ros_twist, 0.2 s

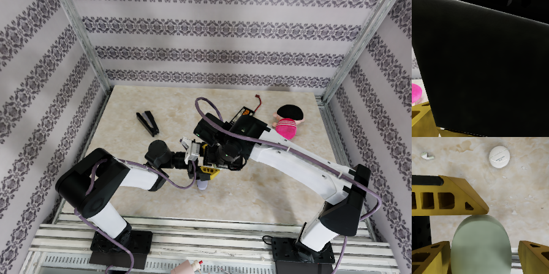R 210 -16 226, 28 11 -95, -3 -99 -13, 56. L 214 -6 219, -4 -100 9, -100 4 -1, 58. Camera -122 17 837, 57 2 -82, 5 -100 1

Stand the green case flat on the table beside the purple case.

right_twist: {linear: {x: -0.004, y: 0.001, z: 0.001}, angular: {x: 0.01, y: -0.01, z: -0.01}}
right_gripper: {position: 0.056}
left_twist: {linear: {x: 0.000, y: 0.000, z: 0.000}, angular: {x: 0.00, y: 0.00, z: 0.00}}
left_gripper: {position: 0.051}
